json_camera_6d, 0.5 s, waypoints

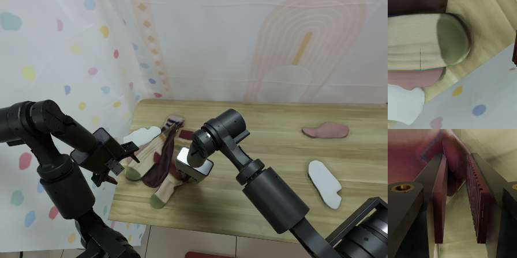R -21 165 798, -11 38 92, 87 48 -9, 13. L -212 132 724, 12 43 90, -69 68 -24, 83. Camera 807, -11 -44 -89
{"right": {"position": [-0.021, 0.165, 0.798], "rotation": [0.481, -0.789, 0.383, 0.870, 0.484, -0.095], "gripper": 0.013}, "left": {"position": [-0.212, 0.132, 0.724], "rotation": [0.711, 0.593, -0.377, -0.693, 0.681, -0.235], "gripper": 0.083}}

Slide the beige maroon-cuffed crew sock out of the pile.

{"right": {"position": [-0.018, 0.170, 0.801], "rotation": [0.484, -0.785, 0.387, 0.869, 0.483, -0.105], "gripper": 0.020}, "left": {"position": [-0.212, 0.132, 0.725], "rotation": [0.711, 0.594, -0.377, -0.694, 0.681, -0.234], "gripper": 0.085}}
